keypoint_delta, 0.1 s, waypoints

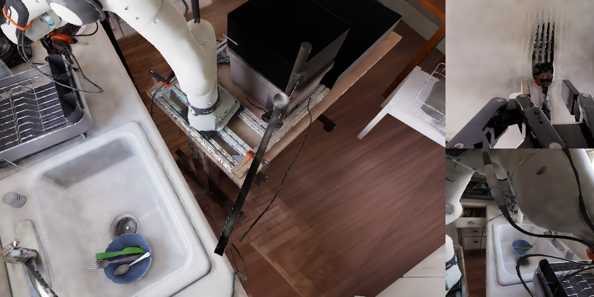R -659 892 818, 2 100 -7, -23 -6 -97, 40. Camera 918, 0 90 43, 100 0 0

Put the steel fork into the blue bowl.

R502511498499499497499500506
